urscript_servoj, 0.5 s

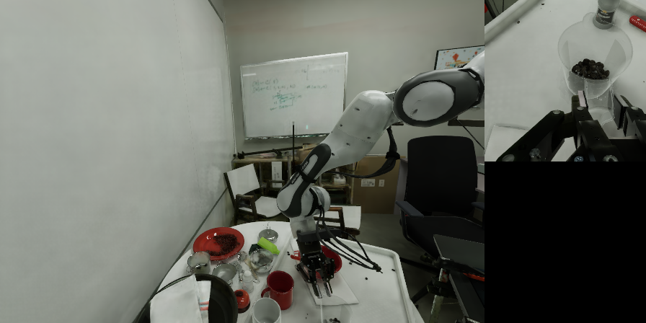R joints -5 57 -2 -97 32 113 18, 488 44 93, -46 51 -73, 73 68 0, 25. Camera 396 566 647, 55 -80 -24, -83 -55 -7
servoj([-0.0793, 0.9957, -0.0425, -1.6866, 0.5624, 1.9808, 0.3072])
rq_move(178)

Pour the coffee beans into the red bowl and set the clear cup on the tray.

servoj([-0.0775, 0.8901, -0.0690, -1.7281, 0.5465, 1.8968, 0.3227])
rq_move(255)
